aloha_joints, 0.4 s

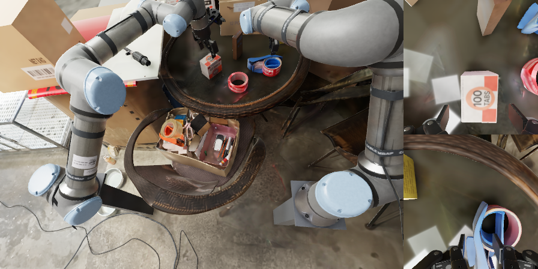R joints -68 -125 -80 -66 87 108, 697 -360 99, 0 -5 -100, -100 -7 0, 45. L joints -119 -142 -46 -77 89 16, 672 -52 130, 6 -6 -100, -72 -70 0, 88. Camera -122 -203 848, 43 18 -89, 8 -98 -16
[-2.077, -2.479, -0.808, -1.343, 1.551, 0.285, 1.00, -1.189, -2.175, -1.403, -1.151, 1.520, 1.878, 0.51]

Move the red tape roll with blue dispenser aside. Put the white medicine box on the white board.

[-2.077, -2.489, -0.807, -1.341, 1.547, 0.275, 1.00, -1.191, -2.182, -1.412, -1.139, 1.520, 1.875, 0.52]
